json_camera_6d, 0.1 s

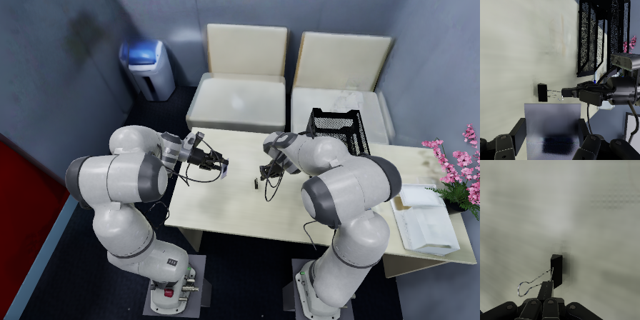R 111 87 1213, -47 49 74, 88 21 42, 2. L -75 26 1155, 87 30 39, 49 -44 -75, 64. Camera 1163, -2 -53 -85
{"right": {"position": [0.111, 0.087, 1.213], "rotation": [-0.051, -0.848, 0.528, 0.883, 0.208, 0.420], "gripper": 0.002}, "left": {"position": [-0.075, 0.026, 1.155], "rotation": [0.057, -0.846, 0.531, 0.493, -0.438, -0.752], "gripper": 0.064}}

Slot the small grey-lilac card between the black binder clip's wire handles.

{"right": {"position": [0.107, 0.084, 1.212], "rotation": [-0.045, -0.844, 0.534, 0.871, 0.229, 0.436], "gripper": 0.000}, "left": {"position": [-0.073, 0.025, 1.153], "rotation": [0.042, -0.845, 0.532, 0.483, -0.449, -0.752], "gripper": 0.024}}
